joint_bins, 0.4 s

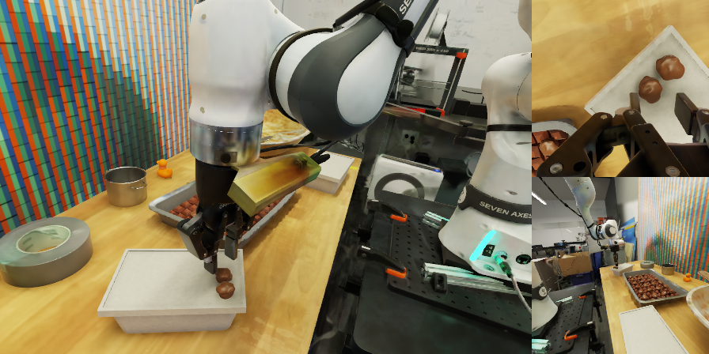R joints 26 19 16 -127 -10 146 62, 402 374 101, 0 0 -100, 22 98 0, 34. Camera 213 680 414, 35 -83 -43, -90 -43 9

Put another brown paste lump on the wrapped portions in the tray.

129 136 125 130 124 136 130 106
